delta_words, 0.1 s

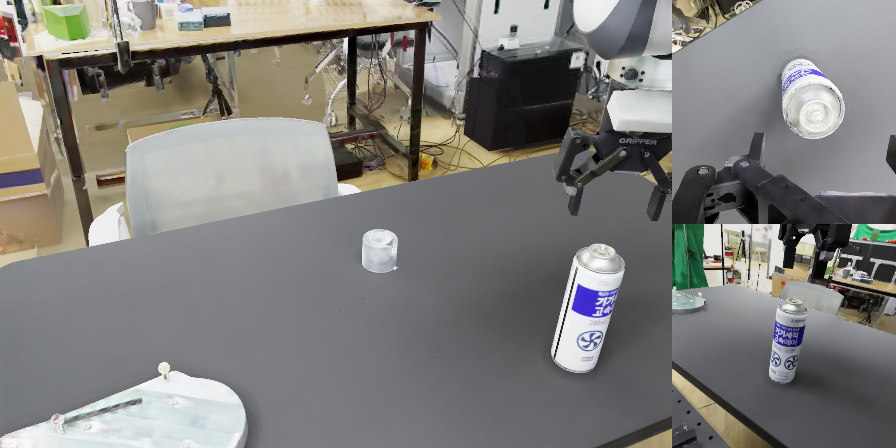R 332 376 632, 0 100 -1, -99 0 12, 88. Camera 605, 0 52 85, 100 0 0

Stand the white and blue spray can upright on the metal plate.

R left 2 down 35 near 1 tipaway 0
